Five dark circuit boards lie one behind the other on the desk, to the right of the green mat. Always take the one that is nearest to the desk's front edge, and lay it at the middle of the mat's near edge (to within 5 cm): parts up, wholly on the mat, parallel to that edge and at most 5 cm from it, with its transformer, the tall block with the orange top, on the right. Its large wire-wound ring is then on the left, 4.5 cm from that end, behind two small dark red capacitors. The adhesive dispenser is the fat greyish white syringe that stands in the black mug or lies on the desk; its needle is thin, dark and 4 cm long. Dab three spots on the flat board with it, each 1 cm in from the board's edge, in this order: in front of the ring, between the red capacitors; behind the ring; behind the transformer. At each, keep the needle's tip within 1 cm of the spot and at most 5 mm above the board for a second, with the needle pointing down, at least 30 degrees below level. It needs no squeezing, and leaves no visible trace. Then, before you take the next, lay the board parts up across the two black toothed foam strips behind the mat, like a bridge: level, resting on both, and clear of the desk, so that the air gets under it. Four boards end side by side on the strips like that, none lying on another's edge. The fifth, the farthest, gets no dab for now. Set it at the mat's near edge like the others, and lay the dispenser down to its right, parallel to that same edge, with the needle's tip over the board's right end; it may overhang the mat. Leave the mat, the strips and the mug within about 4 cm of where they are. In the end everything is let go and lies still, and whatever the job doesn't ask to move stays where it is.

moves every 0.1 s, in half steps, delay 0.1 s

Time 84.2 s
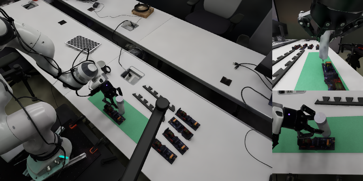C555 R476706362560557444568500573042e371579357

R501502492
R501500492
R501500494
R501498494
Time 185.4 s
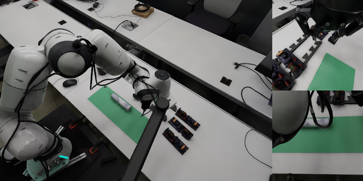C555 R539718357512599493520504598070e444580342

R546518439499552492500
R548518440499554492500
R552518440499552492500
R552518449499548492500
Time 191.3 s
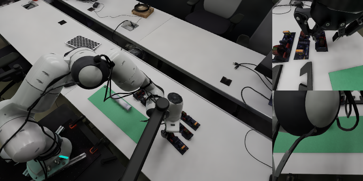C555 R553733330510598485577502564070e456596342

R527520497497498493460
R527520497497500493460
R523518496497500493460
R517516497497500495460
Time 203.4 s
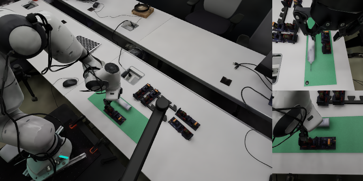C555 R463718377488599506567503574075e414560338

R536488559543498540500
R538498558542498538500
R538520550535498533500
R533538541530500526500
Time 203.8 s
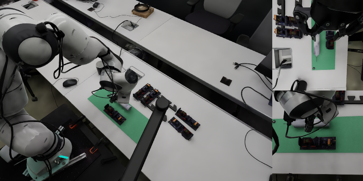C555 R467715384467591526566502575075e425562335

R524546535523500518500
R515548527514500511500
R510544522511500506500
R506536521508502503500
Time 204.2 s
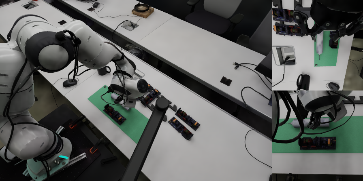C555 R470719387458584534565502576075e433568338

R507528518508502501500
R507526516508504501500
R508524512508504501500
R508522510508504501500
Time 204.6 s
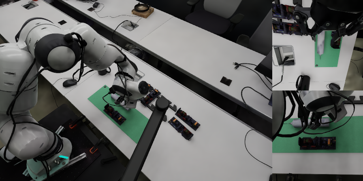C555 R471723388457583534565502576075e435572341

R506516509506504501500
R506512509506504499500
R504508511506502499500
R504506511506502499500
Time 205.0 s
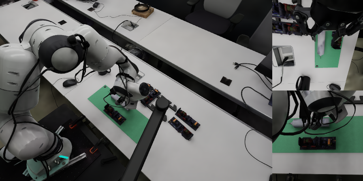C555 R471725388456583535565503576075e436573341

R504506509506504499500
R505506505
R504506501
R504504499
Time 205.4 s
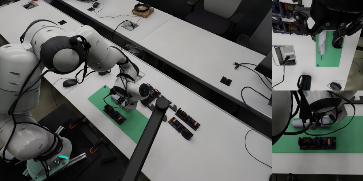C555 R471725389456582537566501575075e437574341

hold
hold
hold
hold
hold
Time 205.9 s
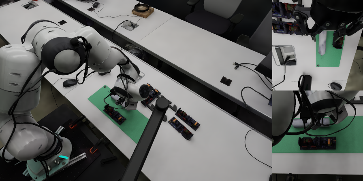C555 R471725390456582538566500575075e438574341

R500522498
R500538498
R498540498
R500544498
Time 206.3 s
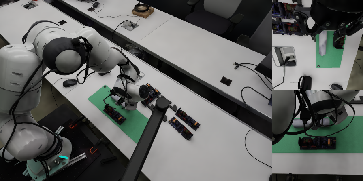C555 R471728389457582538566500575075e438575342

R504542501
R506536503
R506528503
R506522501
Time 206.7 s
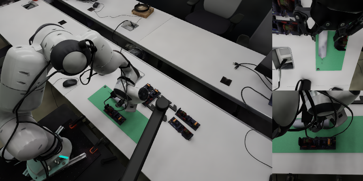C555 R471733389457582537566501575075e440579344

R506520501
R506520501
R504518501
R504518501
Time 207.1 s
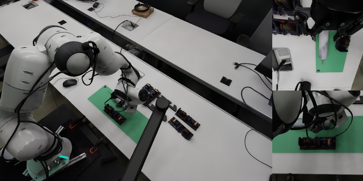C555 R471736389457582537566501575075e442581345

R504518501
R504512501
R504508501
R504504501
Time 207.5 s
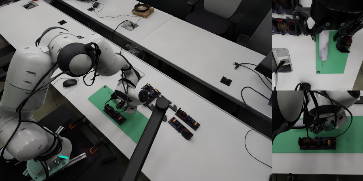C555 R471738389457582537566501575075e442583346

R504502501
R504502499500498500460
R502502498500498500460
R500502498500498500460
